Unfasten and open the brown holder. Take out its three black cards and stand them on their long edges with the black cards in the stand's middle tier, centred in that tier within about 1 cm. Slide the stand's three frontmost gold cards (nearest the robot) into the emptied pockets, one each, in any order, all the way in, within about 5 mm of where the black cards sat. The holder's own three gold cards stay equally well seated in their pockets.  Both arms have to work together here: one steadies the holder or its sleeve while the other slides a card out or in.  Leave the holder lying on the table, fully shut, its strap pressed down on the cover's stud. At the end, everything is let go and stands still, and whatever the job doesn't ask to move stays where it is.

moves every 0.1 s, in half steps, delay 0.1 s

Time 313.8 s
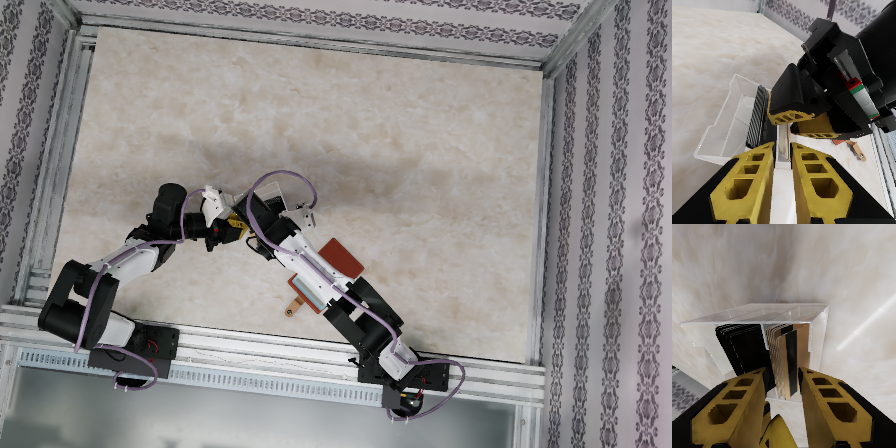C579 R459848319475593527526534410029 L449845319589543515532463413013

R504502500
hold
R502502502498500498495
R502502502498500498495
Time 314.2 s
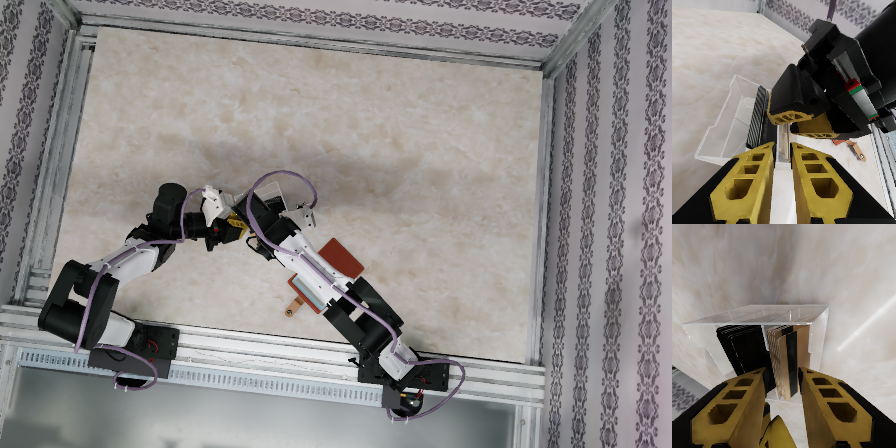C579 R460848319475593528526534410029 L449845319589543515532463413013

R502502502498500500495
R502502504
R501504506
R501504506
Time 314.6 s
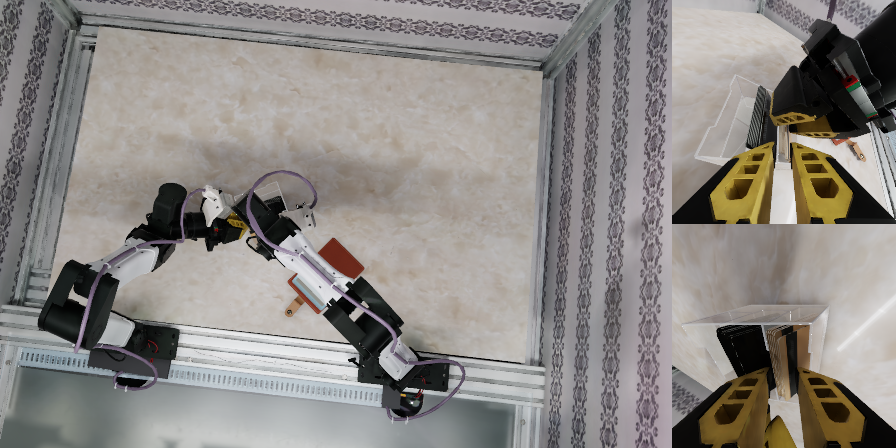C579 R459848319475593528526534410023 L449845319589543515532463413013

R500504504
R498504504
R498504504
R498504504
R498504504
R498504502
R496504502
R496502502
R498504502
R500506500
R502508498
R502508498
